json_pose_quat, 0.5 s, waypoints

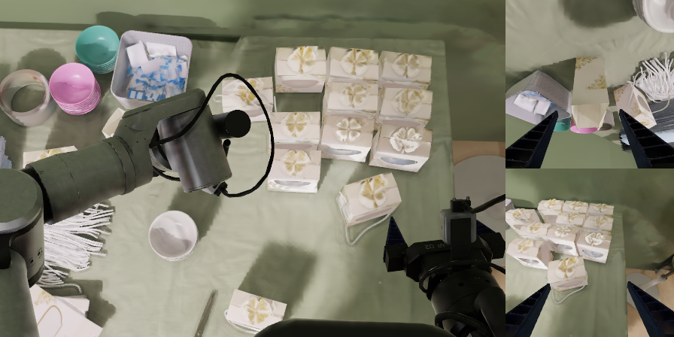R 340 -220 185, 80 13 -58, 15 -99 -1, 103. L 465 222 127, 23 33 -92, -83 56 -1, 84. Camera 125 39 1172, 28 1 -96, 3 -100 0
{"right": {"position": [0.340, -0.220, 0.185], "rotation": [0.039, -0.888, -0.063, -0.454], "gripper": 0.103}, "left": {"position": [0.465, 0.222, 0.127], "rotation": [0.183, -0.457, 0.865, 0.093], "gripper": 0.084}}

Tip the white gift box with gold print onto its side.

{"left": {"position": [0.477, 0.242, 0.074], "rotation": [0.183, -0.457, 0.866, 0.094], "gripper": 0.071}}
